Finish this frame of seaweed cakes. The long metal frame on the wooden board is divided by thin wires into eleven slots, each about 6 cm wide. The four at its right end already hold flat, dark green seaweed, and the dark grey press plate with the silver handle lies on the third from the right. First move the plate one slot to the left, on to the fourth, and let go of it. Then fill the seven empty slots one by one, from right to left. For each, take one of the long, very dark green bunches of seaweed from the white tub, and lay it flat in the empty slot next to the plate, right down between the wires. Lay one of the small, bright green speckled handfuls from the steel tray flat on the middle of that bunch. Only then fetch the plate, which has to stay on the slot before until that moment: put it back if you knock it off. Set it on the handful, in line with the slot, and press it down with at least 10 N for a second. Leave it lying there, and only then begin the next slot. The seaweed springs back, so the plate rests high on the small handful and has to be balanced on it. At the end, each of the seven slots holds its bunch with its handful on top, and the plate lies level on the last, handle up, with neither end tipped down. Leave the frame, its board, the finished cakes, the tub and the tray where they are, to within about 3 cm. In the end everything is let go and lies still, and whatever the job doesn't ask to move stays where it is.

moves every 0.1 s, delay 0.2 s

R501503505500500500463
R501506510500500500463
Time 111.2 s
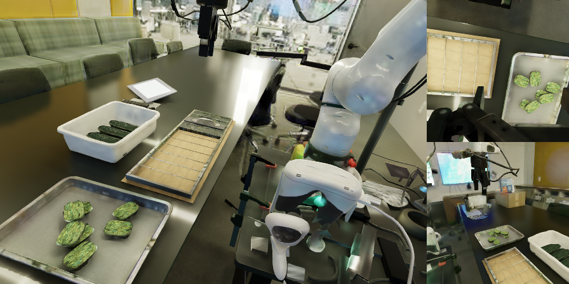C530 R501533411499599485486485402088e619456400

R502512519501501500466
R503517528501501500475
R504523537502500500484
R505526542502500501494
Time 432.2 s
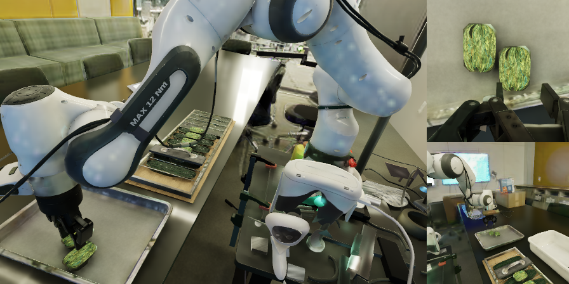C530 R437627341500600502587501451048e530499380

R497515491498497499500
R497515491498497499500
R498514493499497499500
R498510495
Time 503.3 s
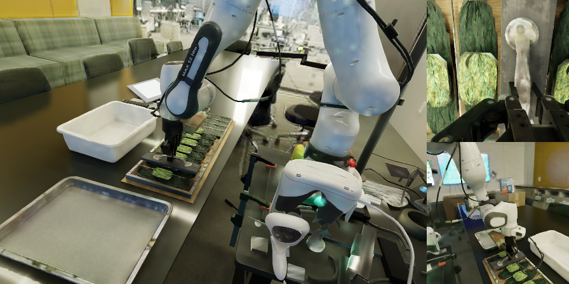C530 R478631437500600500472499404019e543475413

R497476489
R497479482
R497484478
R497488477
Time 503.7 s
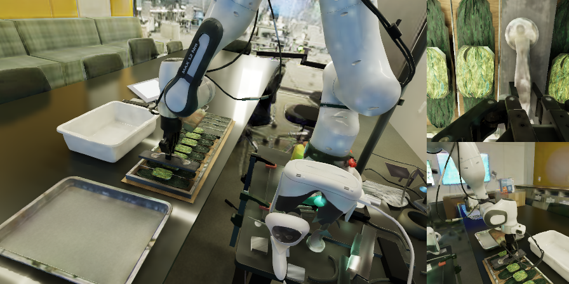C530 R476628436498600500473499404019e544474411

R497491478
R496491479
R497491486
R497492488
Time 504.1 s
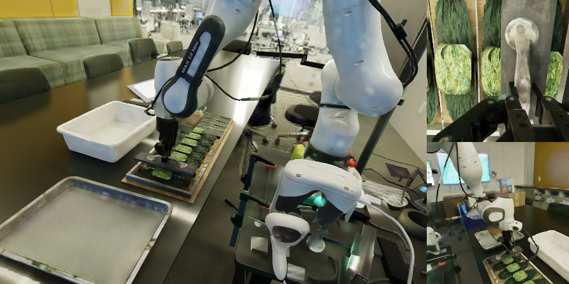C530 R474627429498600499473499404019e545473408

R497494490
R497495490
R498495492
R498498495
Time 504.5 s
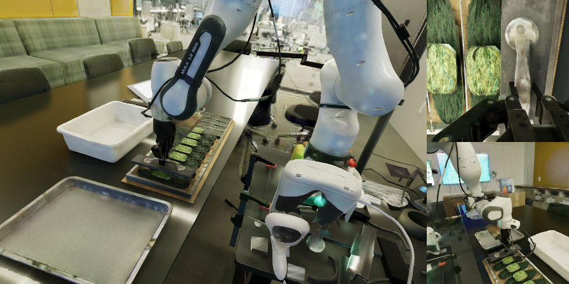C530 R472627424498600499473499404019e545473406

R499501497
R499504499
R499507498
R498508498
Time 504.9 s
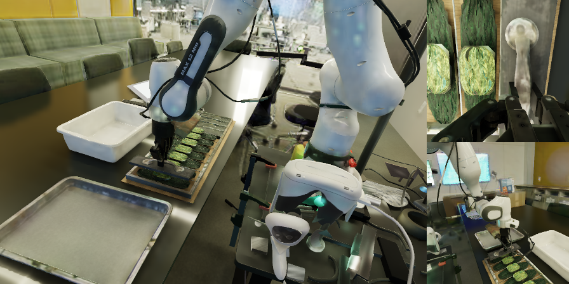C530 R472627423498600499473499404019e545474406

R498505498
R497503499
R496500499
R496499500
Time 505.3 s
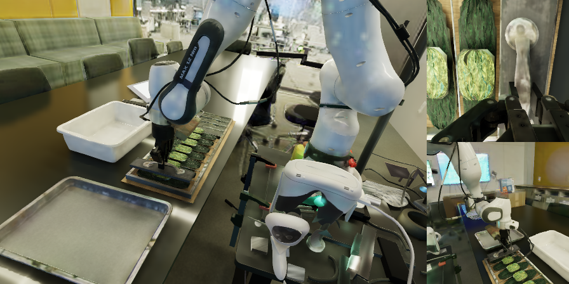C530 R472629422500600499473499404019e543475405

R497498499
R497498499
R498499500
hold
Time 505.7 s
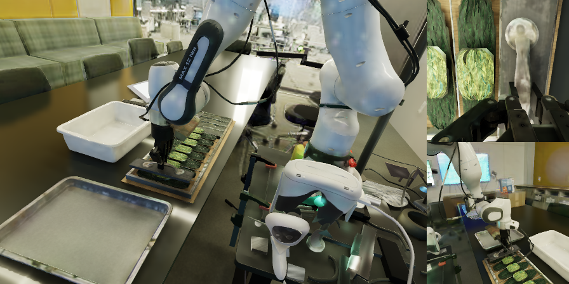C530 R472629422499600500472499404019e543475405

hold
hold
hold
R501509500
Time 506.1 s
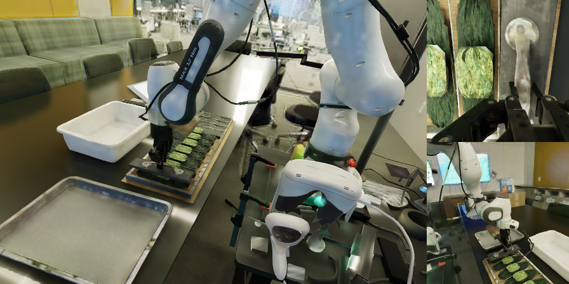C530 R471629422499600500472500404019e543475405

R501516500
R500521500
R498518501
R498518501
R498519501
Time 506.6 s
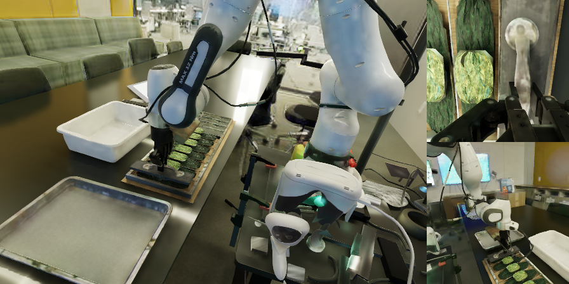C530 R472632422500600501472501404019e542476405

R498521501
R498524501
R498527501
R498529502
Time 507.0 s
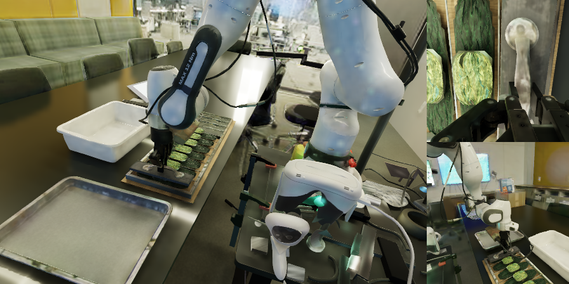C530 R472632422500600500472500404019e541477406

R498532502
R498531502
R498531502
R498531502
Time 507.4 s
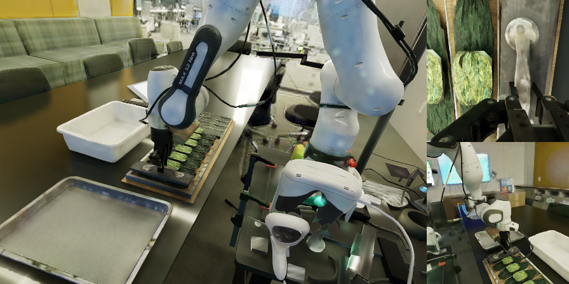C530 R472632422500600500472500404019e541477406

R498531502
R498531502
R498531502
R498531502
R498531502
R498531502
R498531502
R498531502
R498531502
R498531502
R498531502
R498531502
R498531502
R498531502
R498531502
R498511502500500500540
R498491502500500500540
R498491502500500500540
R500491501500500500540
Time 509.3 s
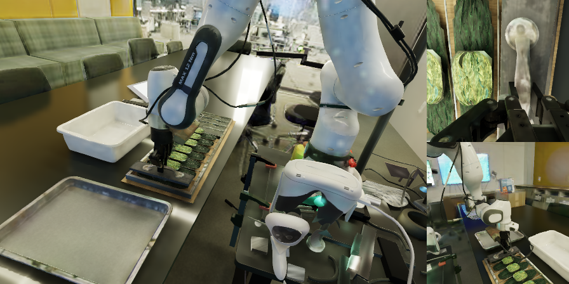C530 R472632422500600500472500404024e541477406

R504486501500500499533
R506481500500500499524
R506469500500500499516
R507459500500500499507
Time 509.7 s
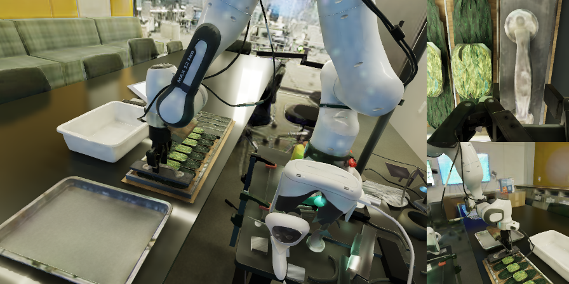C530 R470631422499600500471500404055e541477406

R509448499
R511441498
R513437498
R515436497
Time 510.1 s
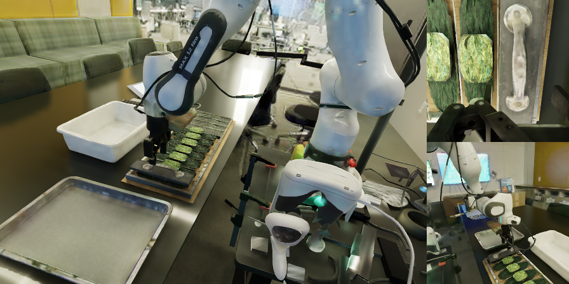C530 R468623423499600500472500404071e546473406

R516454497
R516473497
R516489497
R514499497
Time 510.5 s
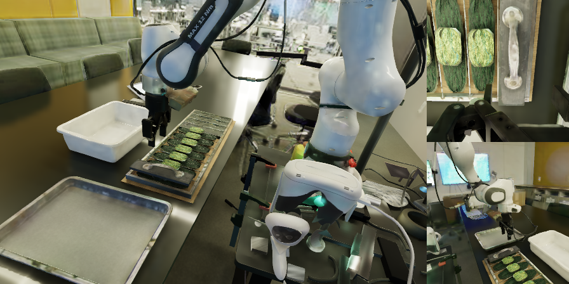C530 R468604423499600500471500404071e557464406

R512501497
R510500498
R508499498
R505497499
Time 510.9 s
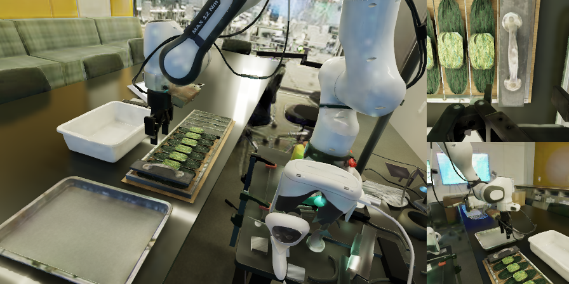C530 R469603422499600500471500404071e559463406

R503497499
R501497500
hold
hold
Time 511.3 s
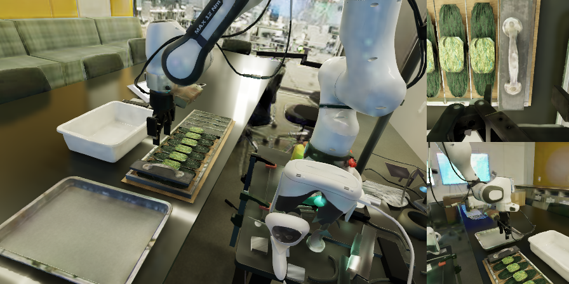C530 R471603422500600500471500404071e561463406

hold
hold
hold
hold
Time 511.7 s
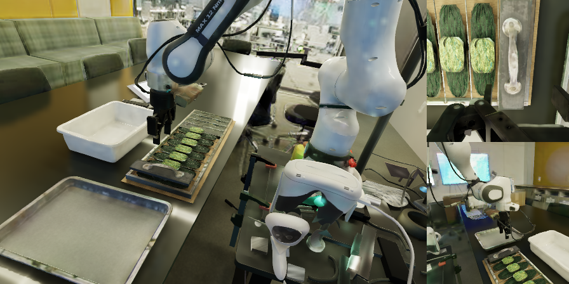C530 R472602422500600500471500404071e561462406

hold
hold
hold
hold
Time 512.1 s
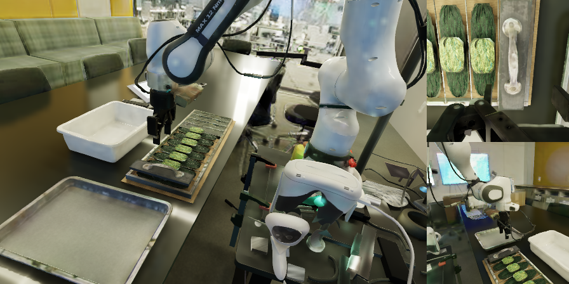C530 R472602422500600500471500404071e561462406

hold
hold
hold
hold
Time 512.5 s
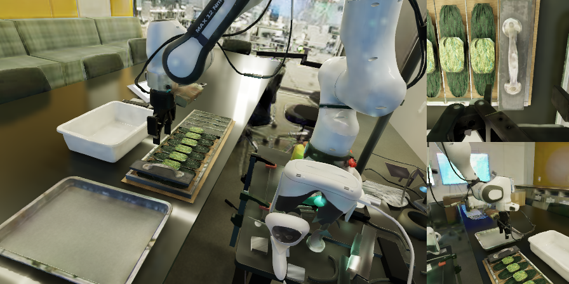C530 R472602422500600500471500404071e561462406

hold
hold
hold
hold
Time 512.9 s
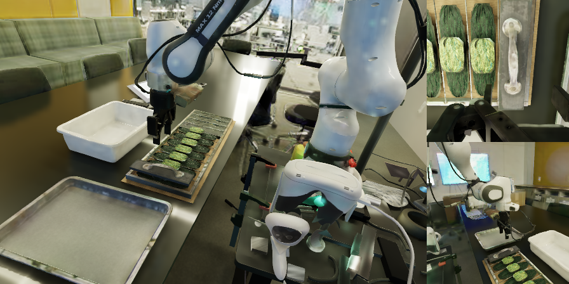C530 R472602422500600500471500404071e561462406

done
